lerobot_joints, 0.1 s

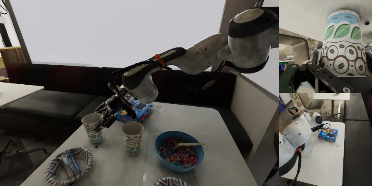R joints -30 86 55 -76 -2 159 -89, 789 216 78, 35 73 -58, -91 42 -2, 81. Camera 330 500 461, 53 -74 -41, -82 -58 -1
{"j1.pos": -30.3, "j2.pos": 85.7, "j3.pos": 55.0, "j4.pos": -76.1, "j5.pos": -2.2, "j6.pos": 159.5, "j7.pos": -89.3, "grip.pos": 92}

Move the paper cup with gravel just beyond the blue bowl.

{"j1.pos": -31.5, "j2.pos": 82.2, "j3.pos": 54.9, "j4.pos": -79.8, "j5.pos": -1.3, "j6.pos": 159.5, "j7.pos": -87.5, "grip.pos": 92}
